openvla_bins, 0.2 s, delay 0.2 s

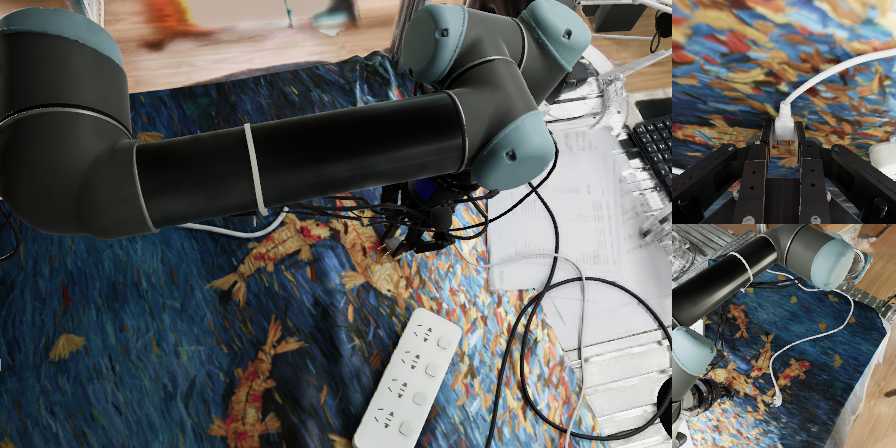R 86 28 886, -38 60 71, 58 75 -32, 24. Camera 809, 8 -45 -89

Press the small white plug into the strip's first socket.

129 126 111 125 159 130 1
